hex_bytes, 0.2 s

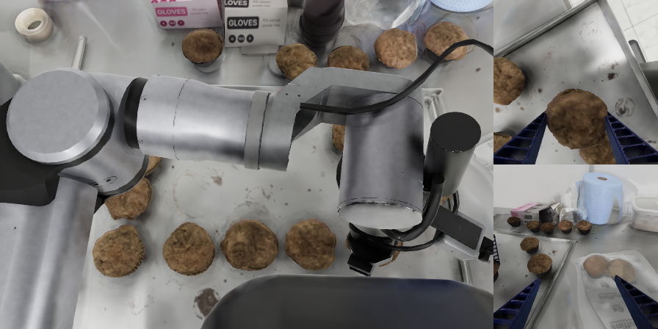R 450 532 89, -33 29 90, 94 4 33, 103. L 190 607 92, 30 94 -15, -45 0 -89, 73. Camera 698, 0 95 32, 100 0 0

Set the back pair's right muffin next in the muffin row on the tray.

8008008008008008000007CC7FB8848008008004E1
